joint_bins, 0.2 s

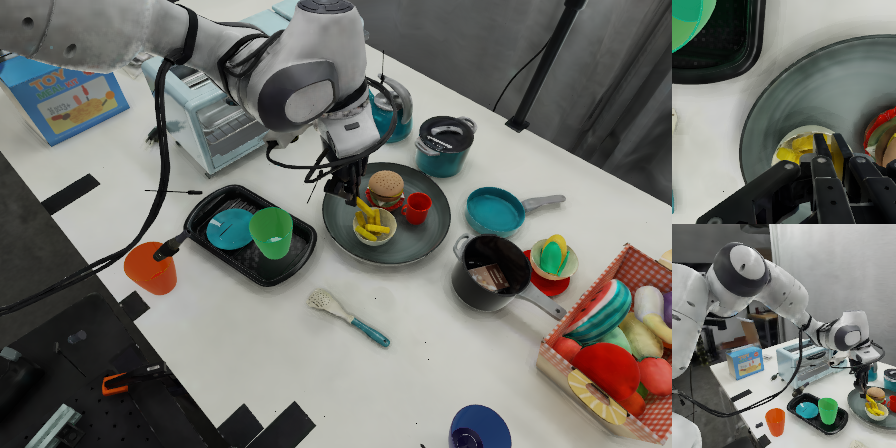R joints 39 40 -39 -100 22 134 65, 670 37 90, 4 -13 -99, 95 31 0, 10. Camera 305 -293 688, 41 42 -81, 71 -70 0

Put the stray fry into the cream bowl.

127 132 127 131 127 128 128 1
